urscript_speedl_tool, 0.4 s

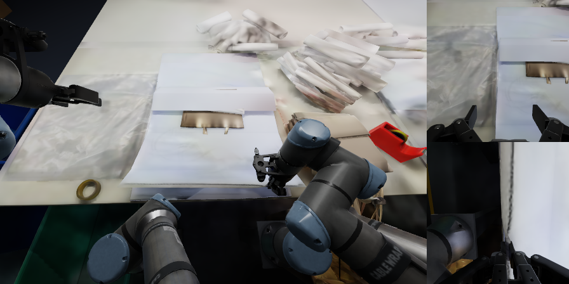R 225 606 131, 1 98 -17, 0 17 98, 8. L -347 328 291, 1 87 49, 100 -1 1, 87. Camera 751, 1 88 47, 100 -1 0

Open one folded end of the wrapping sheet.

speedl(in_tool([0.001, -0.014, 0.055, 0.02, 0.02, 0.00]), a=5) # right
rq_move(255) # right
speedl(in_tool([0.000, 0.000, 0.000, 0.00, 0.00, 0.00]), a=5) # left
rq_move(2) # left
